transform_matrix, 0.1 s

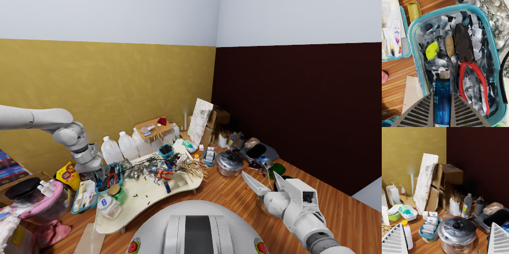R 336 -262 271, 94 -1 -34, -1 -100 1, 119. L 419 545 97, 0 8 -100, 29 -95 -8, 23. Base. Camera 36 24 706, 84 0 -55, 0 -100 0
right matrix: 0.344 -0.007 0.939 0.336 0.003 -1.000 -0.009 -0.262 0.939 0.006 -0.344 0.271; gripper: 0.119
left matrix: 0.957 0.291 0.003 0.419 0.290 -0.954 0.081 0.545 0.027 -0.076 -0.997 0.097; gripper: 0.023
base: 0.000 0.000 0.000

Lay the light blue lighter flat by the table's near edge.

left matrix: 0.946 0.324 0.005 0.425 0.322 -0.943 0.083 0.526 0.031 -0.077 -0.997 0.133; gripper: 0.016
base: 0.000 0.000 -0.001
